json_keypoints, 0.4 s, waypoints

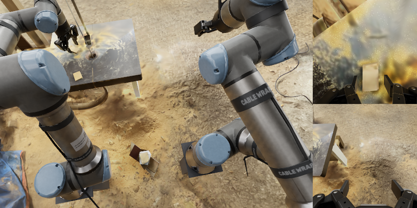R 380 -350 924, 47 1 -88, 0 -100 -1, 87. L 650 244 654, -5 -1 -100, 82 -58 -4, 57. Camera -88 -70 1455, 39 -7 -92, -18 -98 0
{"right": {"points": [323.7, -351.8, 1030.7, 379.4, -296.6, 925.2, 379.8, -403.8, 923.7]}, "left": {"points": [655.6, 245.0, 773.7, 681.1, 222.1, 652.4, 618.2, 266.5, 655.3]}}

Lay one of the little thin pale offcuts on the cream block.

{"right": {"points": [323.7, -351.8, 1030.7, 379.4, -296.5, 925.2, 379.8, -403.8, 923.8]}, "left": {"points": [655.7, 246.1, 769.9, 680.9, 223.2, 648.5, 617.7, 267.8, 651.7]}}
